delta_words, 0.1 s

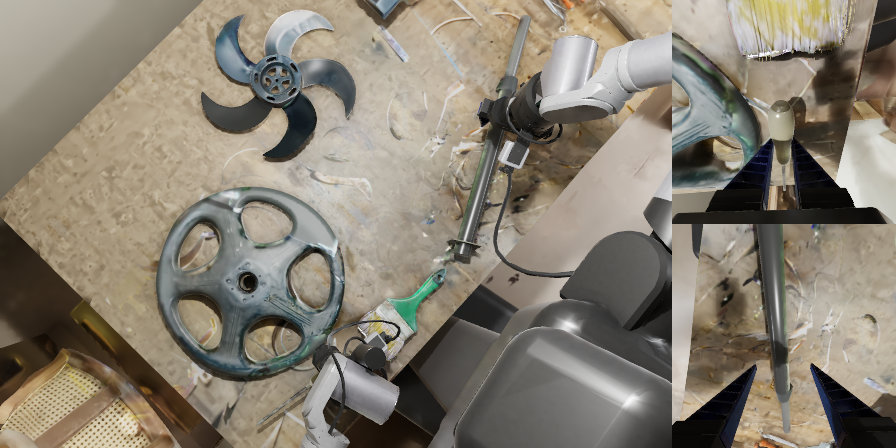R 347 1060 294, -5 100 -6, -94 -3 33, 79. L -11 1118 -208, -11 99 -7, 59 1 -81, 26. Camera 1166, 0 100 9, 100 0 0

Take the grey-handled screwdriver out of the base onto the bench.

R right 3 down 1 away 2 ccw 2 tipright 1 close 1 L right 1 down 13 near 2 tipnear 1 close 26
